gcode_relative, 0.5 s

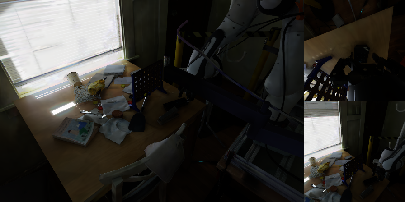R 460 65 32, 8 19 -98, -93 37 0, 78. Camera -19 880 784, 52 -57 -63, -73 -68 1

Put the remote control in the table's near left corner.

G91 G1 X-0.1 Y0.3 Z-2.0 A0.3 B0.2 C0.0 S73.0
